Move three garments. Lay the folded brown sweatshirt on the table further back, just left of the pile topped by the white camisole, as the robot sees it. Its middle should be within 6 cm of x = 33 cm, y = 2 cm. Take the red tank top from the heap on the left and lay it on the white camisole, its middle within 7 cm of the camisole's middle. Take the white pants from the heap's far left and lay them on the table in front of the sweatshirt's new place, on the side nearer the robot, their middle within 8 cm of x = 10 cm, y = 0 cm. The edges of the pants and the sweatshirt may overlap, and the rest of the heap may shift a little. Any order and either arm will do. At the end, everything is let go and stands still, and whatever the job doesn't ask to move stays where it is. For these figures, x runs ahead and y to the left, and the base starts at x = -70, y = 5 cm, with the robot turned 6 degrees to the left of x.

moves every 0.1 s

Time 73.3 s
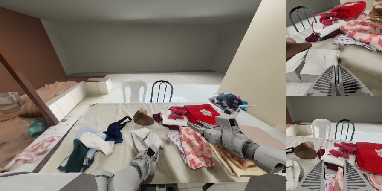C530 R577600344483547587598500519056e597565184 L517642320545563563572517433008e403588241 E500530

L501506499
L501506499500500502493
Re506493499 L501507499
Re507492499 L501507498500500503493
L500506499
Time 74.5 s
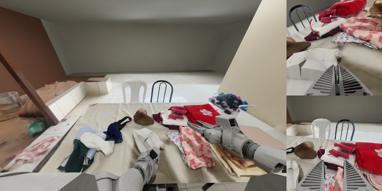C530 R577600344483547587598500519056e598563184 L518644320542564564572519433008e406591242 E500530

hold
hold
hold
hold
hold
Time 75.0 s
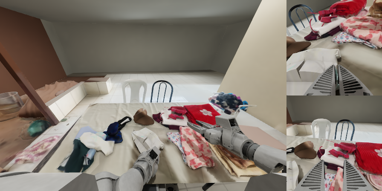C530 R577600344483547587598500519056e598562184 L518644320542564564572519433008e406591242 E500530

hold
L501499500500500500517
L501498500500500500517
L500495500500500500530
L500492501500500499519
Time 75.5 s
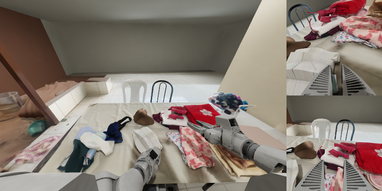C530 R577600344483547587598500519056e598562184 L518644319542565564572519433033e406590241 E500530

L500482501501501497514
L500475499502502495507
L499463499503503492510
L498454498504503489508
L498451497504504488512
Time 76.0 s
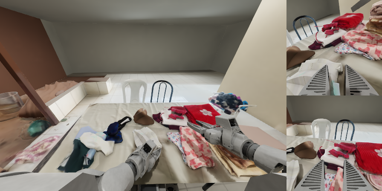C530 R577600344484547587598500519056e598562184 L516627321552555565571514431050e397582240 E500530

L499453494504505489509
L500463493503504492508
L501474492501503494505
L501486495500502496500
L502495496
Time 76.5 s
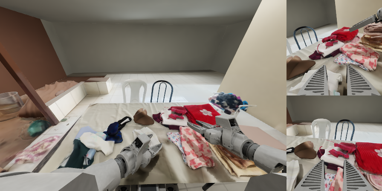C530 R577600344484547587598500519056e598562184 L515614320560547564569510428059e386568237 E500530

L502499498
L501499499
L501498500
L501498500
hold
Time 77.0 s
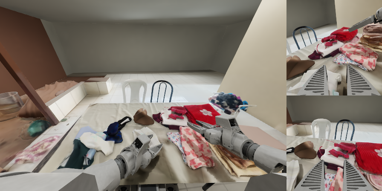C530 R577600344484547587598500519056e598562184 L516614320561547564569509428059e386568237 E500530

hold
hold
hold
hold
hold
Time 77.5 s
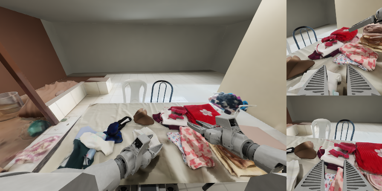C530 R577600344484547587598500519056e598562184 L516614320561547564569509428059e386568237 E500530

hold
hold
hold
hold
hold
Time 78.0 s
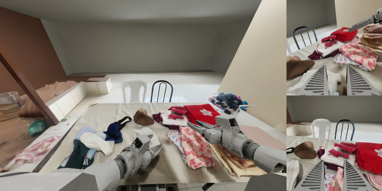C530 R577600344484547587598500519056e598562184 L516614320561547564569509428059e386568237 E500530

done
